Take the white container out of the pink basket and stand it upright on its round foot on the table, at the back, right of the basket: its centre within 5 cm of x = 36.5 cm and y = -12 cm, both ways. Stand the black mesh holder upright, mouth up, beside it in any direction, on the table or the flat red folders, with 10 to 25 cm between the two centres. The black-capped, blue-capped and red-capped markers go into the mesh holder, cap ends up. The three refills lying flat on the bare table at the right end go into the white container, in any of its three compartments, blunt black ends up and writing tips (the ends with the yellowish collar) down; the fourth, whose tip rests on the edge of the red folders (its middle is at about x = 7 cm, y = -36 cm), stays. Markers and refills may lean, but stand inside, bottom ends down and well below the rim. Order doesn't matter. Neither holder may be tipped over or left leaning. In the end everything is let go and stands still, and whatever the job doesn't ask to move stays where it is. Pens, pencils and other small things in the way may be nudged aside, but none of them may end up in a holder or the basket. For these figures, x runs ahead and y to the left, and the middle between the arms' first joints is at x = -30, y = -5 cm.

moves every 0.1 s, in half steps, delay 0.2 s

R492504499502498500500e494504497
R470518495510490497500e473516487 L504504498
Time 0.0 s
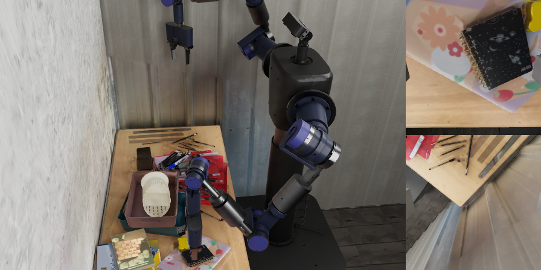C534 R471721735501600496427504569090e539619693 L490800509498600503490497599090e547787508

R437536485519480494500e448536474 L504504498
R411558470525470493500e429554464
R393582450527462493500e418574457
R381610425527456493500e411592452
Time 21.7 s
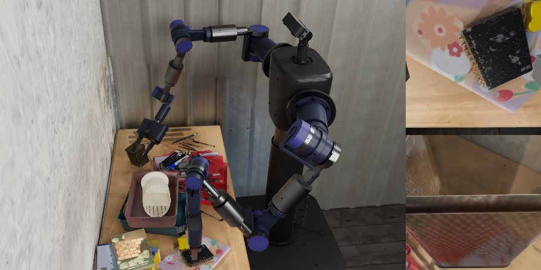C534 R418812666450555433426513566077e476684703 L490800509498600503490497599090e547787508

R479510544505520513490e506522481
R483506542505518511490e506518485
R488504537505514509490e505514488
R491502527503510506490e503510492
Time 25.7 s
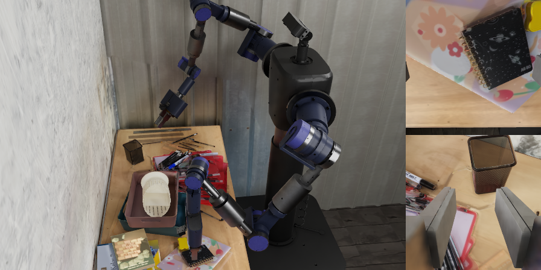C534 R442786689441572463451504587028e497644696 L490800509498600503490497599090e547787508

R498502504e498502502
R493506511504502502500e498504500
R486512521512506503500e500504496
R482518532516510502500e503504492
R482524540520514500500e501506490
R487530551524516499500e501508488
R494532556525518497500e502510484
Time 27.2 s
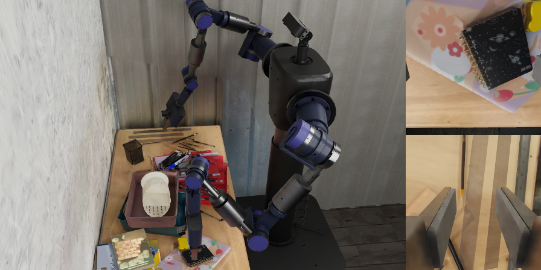C534 R449806716455587519479469593028e499651688 L490800509498600503490497599090e547787508

R602544467496518465500e506516481
R602538453492514465500e506514483
R597532440488512464500e506514483
R592528429483514468500e506514483
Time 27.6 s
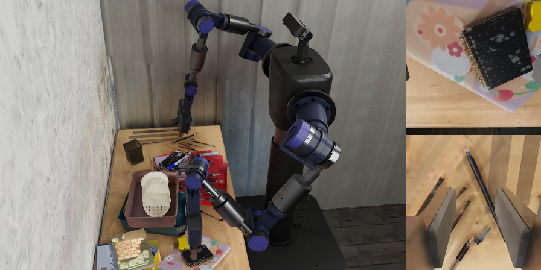C534 R470816712482595524482473595028e500654684 L490800509498600503490497599090e547787508

R581520424483510472500e505512487
R570514425482508476500e503510488
R558510432482506480500e503510490
R544506442486506484500e503508490
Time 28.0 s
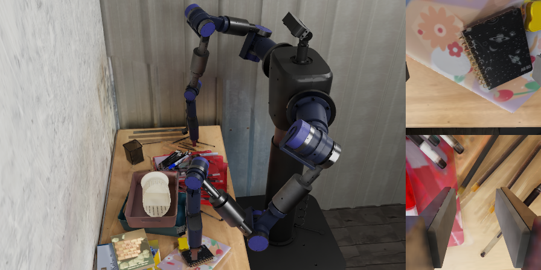C534 R489821698506599513485488598028e501656681 L490800509498600503490497599090e547787508

R531502457489504491500e503504494
R517500476492502495500e502502496
R505500490e500502498
hold
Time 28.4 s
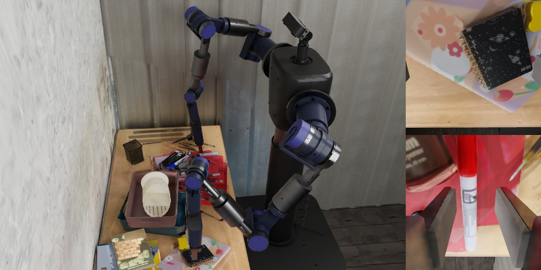C534 R496822687515599503488499599028e501658680 L490800509498600503490497599090e547787508

hold
hold
hold
R504504500501500490500
R508510501502498480500
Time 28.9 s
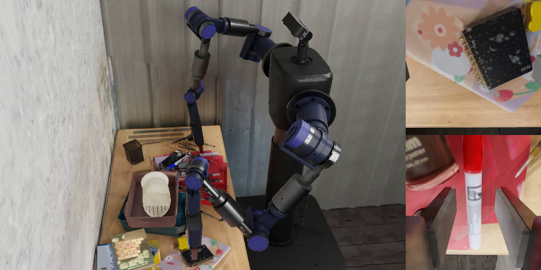C534 R497822686516599502488500599028e501658679 L490800509498600503490497599090e547787508

R508512503504496478500
R500500500500500500500
R500500500500500500500
R506494503
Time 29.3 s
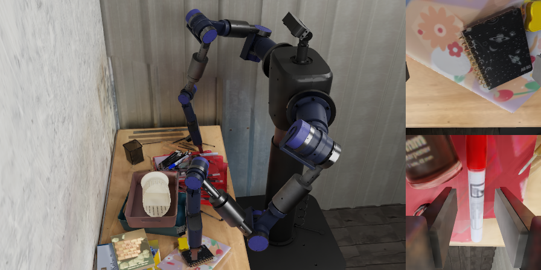C534 R496821685524597502488501599027e503661677 L490800509498600503490497599090e547787508

R500494500
R496498500
R500500500
hold
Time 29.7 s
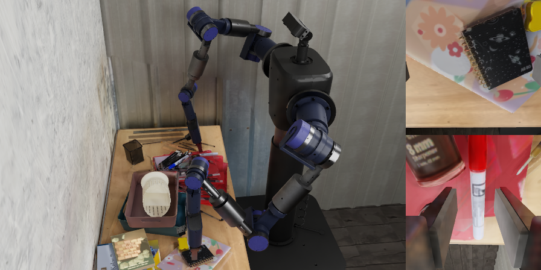C534 R496820685523597501489501599027e503659677 L490800509498600503490497599090e547787508

R502500500
R504500500
R504498500e479490526
R504500502e472488533
R502500502
R504500500
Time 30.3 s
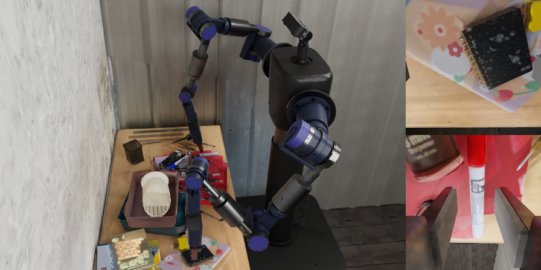C534 R497820686523597502489501599027e502658679 L490800509498600503490497599090e547787508

R504500500
R504500500e481494524
R504498500e479492528
R504498500
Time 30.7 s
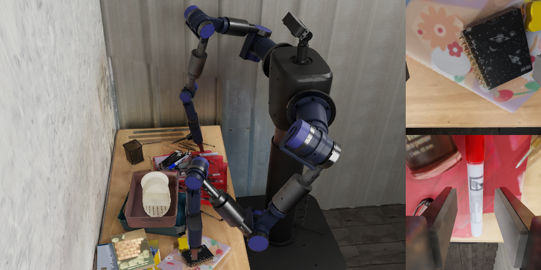C534 R498820686524597502489501599027e500657681 L490800509498600503490497599090e547787508

R504500502
R504500500
R504500500
R504502500e486498517
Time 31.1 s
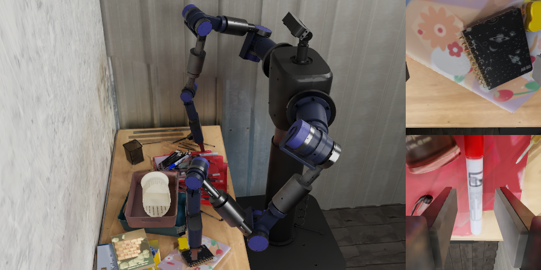C534 R499820686524597502489501599027e497656685 L490800509498600503490497599090e547787508

R504502500500498500500e486498519
R504502502
R504502502502498502500
R502502500
